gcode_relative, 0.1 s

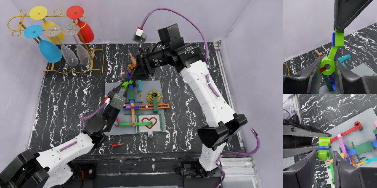R 368 13 305, 1 89 -45, 82 -26 -51, 29. L 345 51 257, 87 -44 23, -40 -90 -20, 22. Camera 73 -3 839, 37 -2 -93, -2 -100 1

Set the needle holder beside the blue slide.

T1 G91 G1 X0.1 Y-0.1 Z0.4 A0.0 B0.0 C0.0 S24.3
T2 G91 G1 X0.0 Y0.0 Z0.0 A0.0 B0.0 C0.0 S0.0
